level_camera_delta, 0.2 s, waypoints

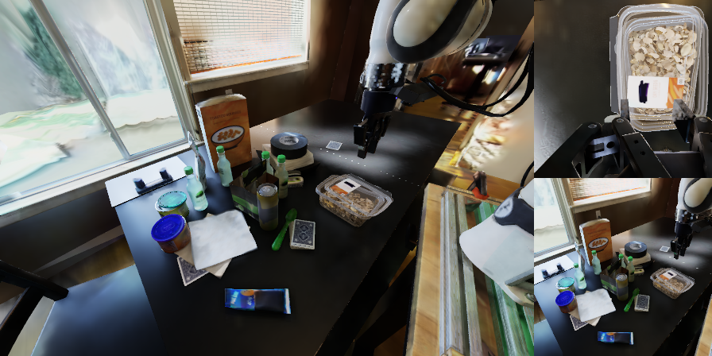R 276 269 469, 4 100 -9, -81 -2 -59, 45. Camera 467, -2 60 80, 100 4 0

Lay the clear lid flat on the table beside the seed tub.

R515557506500503497501
